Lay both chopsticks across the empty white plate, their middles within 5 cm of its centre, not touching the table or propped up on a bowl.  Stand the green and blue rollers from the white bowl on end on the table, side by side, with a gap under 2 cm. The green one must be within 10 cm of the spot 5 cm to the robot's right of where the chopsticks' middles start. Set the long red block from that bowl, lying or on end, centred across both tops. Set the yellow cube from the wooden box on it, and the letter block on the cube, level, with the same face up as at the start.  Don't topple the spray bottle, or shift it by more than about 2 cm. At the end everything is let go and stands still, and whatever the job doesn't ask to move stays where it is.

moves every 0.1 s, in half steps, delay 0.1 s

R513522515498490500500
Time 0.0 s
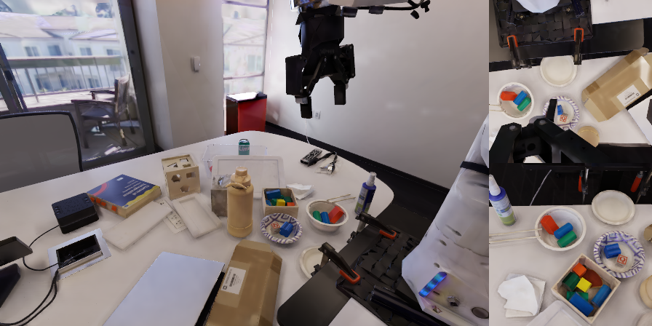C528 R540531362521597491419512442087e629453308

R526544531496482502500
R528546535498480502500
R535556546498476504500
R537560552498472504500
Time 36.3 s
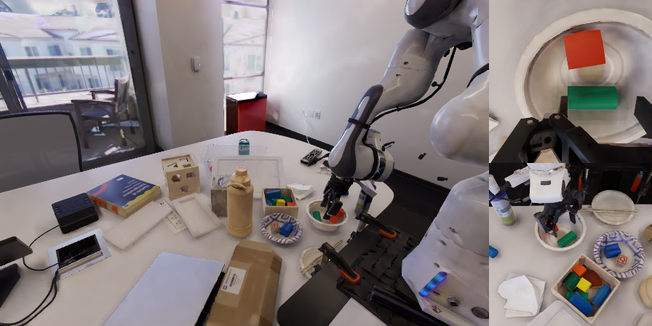C528 R579647431480598503486500401068e615483404

R491534515
R493526514
R493524512
R493524512
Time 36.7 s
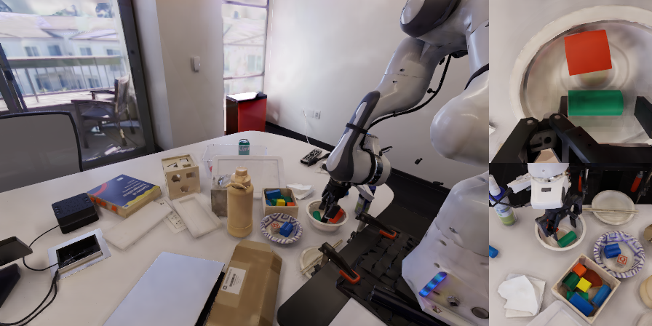C528 R579651432479598503485500401068e615487406

R493524510
R492524508
R494520508
R496516506
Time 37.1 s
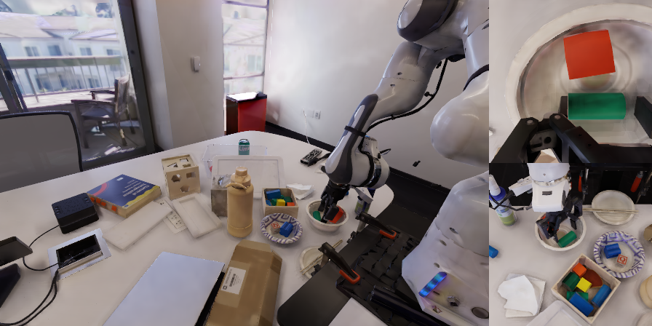C528 R578653432478598503485500401068e615489408

R496512508
R496510508
R497508510
R497508510
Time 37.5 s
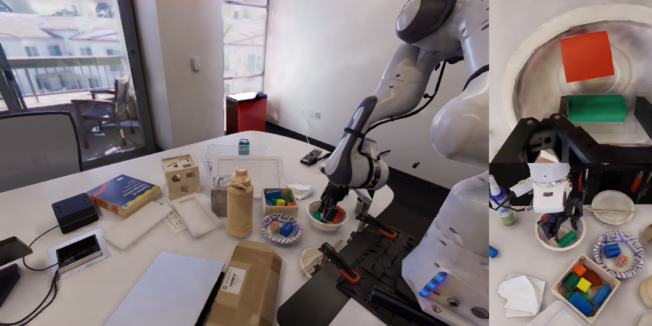C528 R578654432478598503485500401068e615490408

R499508510
R499508510
R498506508
R498504504
R498502502
hold
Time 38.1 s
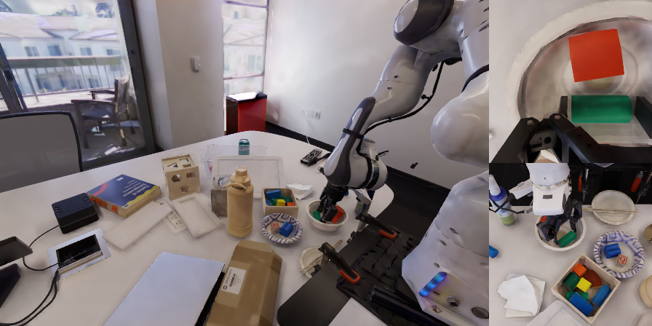C528 R577655433479598504486501401068e614491409

hold
hold
hold
R500498498500500500460
R500498498500500500460
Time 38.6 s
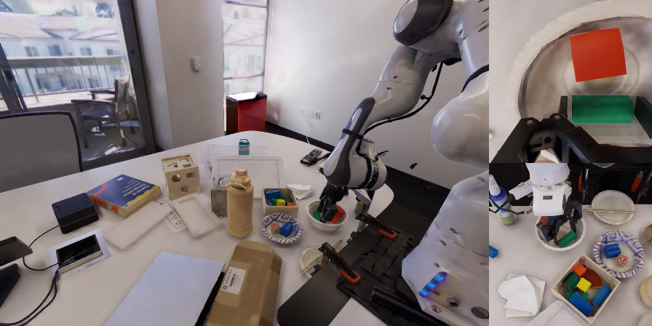C528 R577655433479598504486501401066e614491409

R500498498500500500460
R500498498500500500460
R500498498500500500460
R500498498500500500460
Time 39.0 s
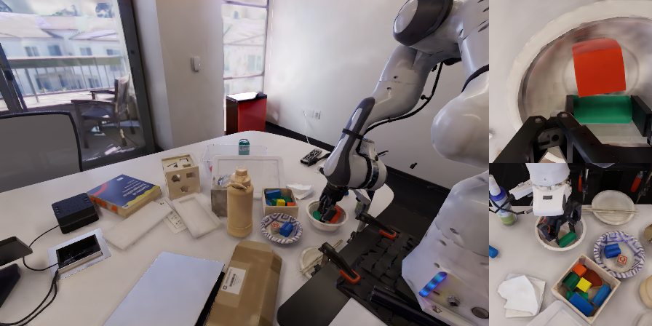C528 R577655433479598504486501401058e614491409

R500490496
R500480494
R502468492
R501456490
R502434494498506498490
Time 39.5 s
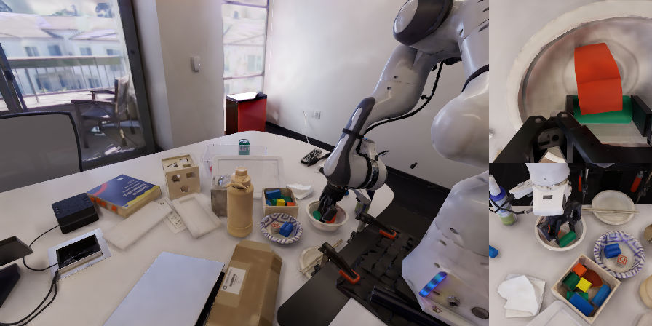C528 R578654433479598504486501401058e614490408

R502416496496512496490
R507394514490526493490
R512378529485538487490
R517376559483546485490
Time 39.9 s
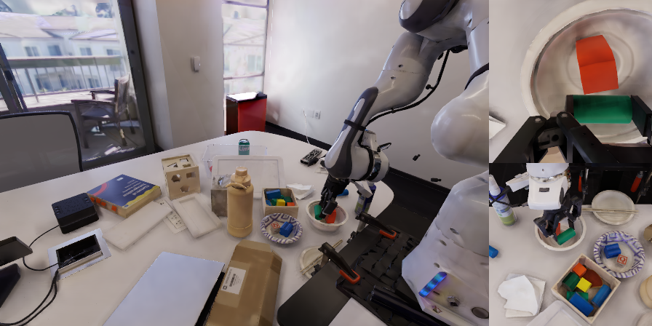C528 R578647435481598504479499402058e612483404

R519376583483550483490
R521400593485548485490
R523424597487544487490
R523448589487540489490
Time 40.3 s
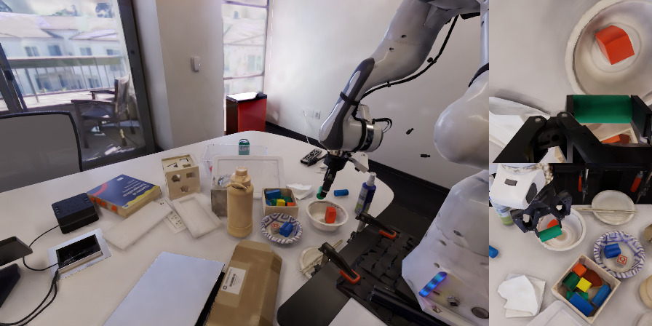C528 R581631447489599500457495410058e606470394

R529474587487540489490
R533488586485542489490
R526498577487536491490
R526514579487536491490
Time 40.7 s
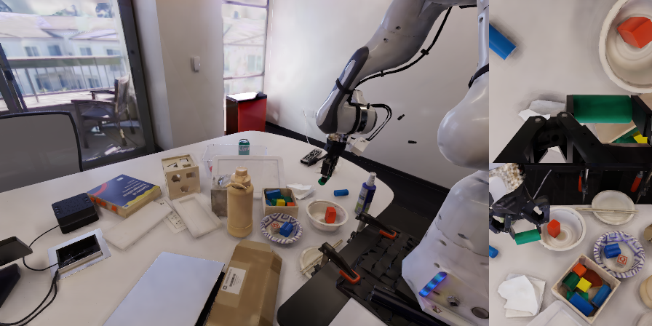C528 R587625459495600496441494420058e602469393

R530526580485538491490
R526530573488536493490
R532540576488536493490
R534546576485538491490
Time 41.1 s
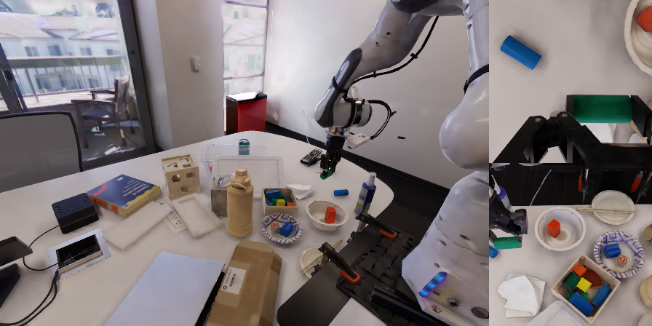C528 R592626470499600492427494432058e600474397

R530546568488534493490
R534552568487536491490
R536560566487540491490
R531556556488536493490
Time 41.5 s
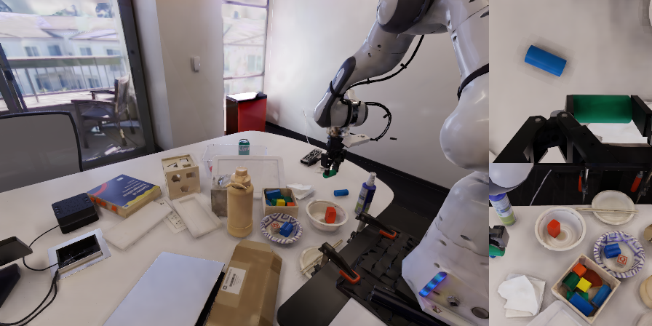C528 R599631478503599486416495445058e599483404

R537564552488536493490
R541572548486538493490
R536566542488536495490
R534568534488534495490
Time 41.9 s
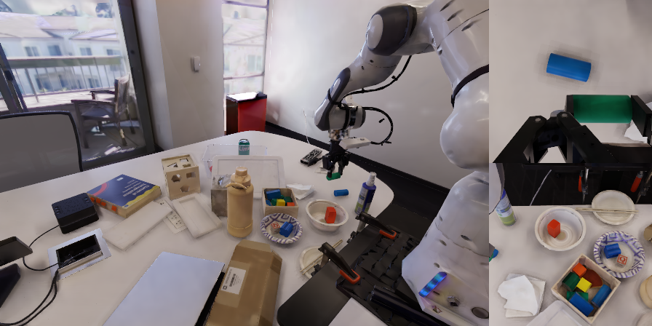C528 R606638484506598480408498461058e599493409

R527564525490532497490
R523558517490530497490
R519550513492528498490
R509534510494520500490
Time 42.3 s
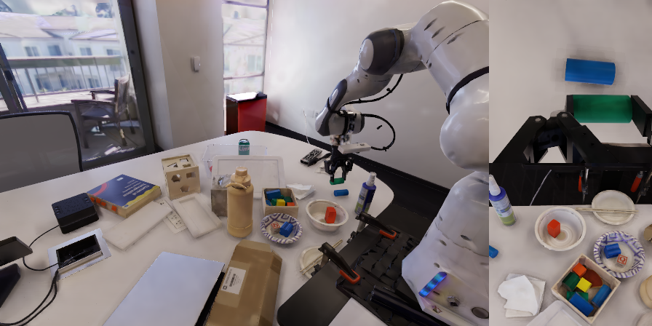C528 R612646487508597475403501474058e599503413

R502528506496514502490
R496526502496508504490
R494524498496506506490
R496526496496506506490
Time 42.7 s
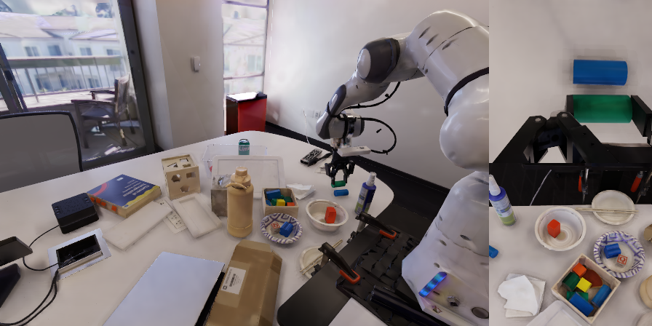C528 R614650487508596474402503479058e600508414

R498526494498506506490
R498526496498506506490
R496524498498506506490
R494520502500504506490
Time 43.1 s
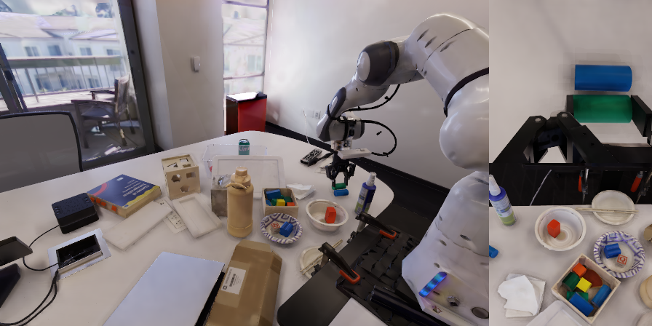C528 R615652486508596473402503479058e600509415

R492516504500504506490
R490512505500504506490
R490510507500504506490
R490510507500504506490
R490510505500504506490
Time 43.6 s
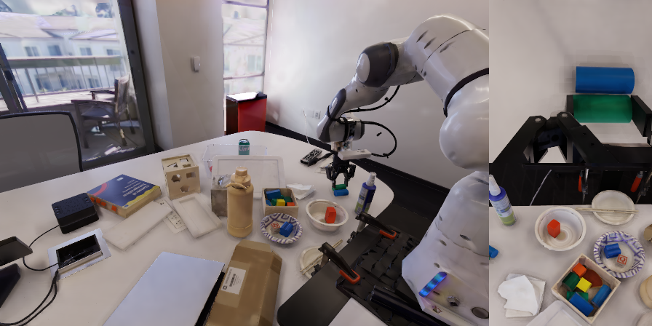C528 R615653486508596472402502480058e600510415

R492510504500504506490
R494508502
R496504500
R496502500
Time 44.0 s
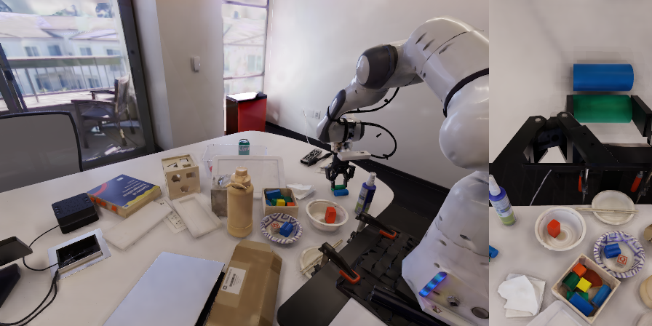C528 R615654486506596473402501482058e601511415

hold
hold
hold
hold
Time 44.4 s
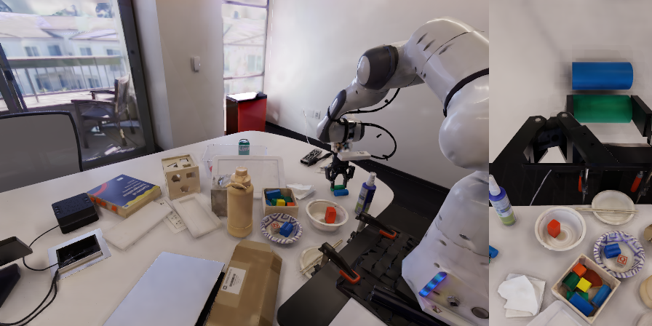C528 R614655486505596473402500482058e601512415

hold
hold
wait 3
R500498498500500500519
R500496498500500500519
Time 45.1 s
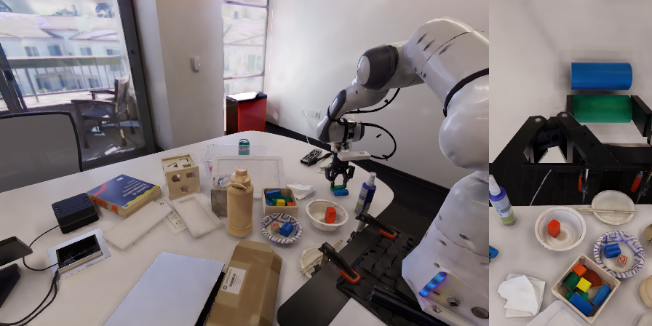C528 R614655486505596473402500481058e601512415

R500496498500500500519
R500498498500500500510
R502488498
R502480496
